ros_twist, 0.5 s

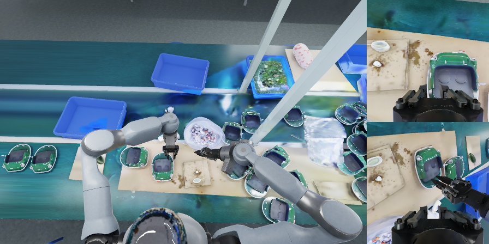R 417 -130 235, 25 63 -74, 21 71 67, 20. L 417 15 111, -34 -1 -94, -9 100 2, 25. Camera 77 -50 1233, 47 0 -88, 2 -100 1

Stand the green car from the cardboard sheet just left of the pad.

finished: true
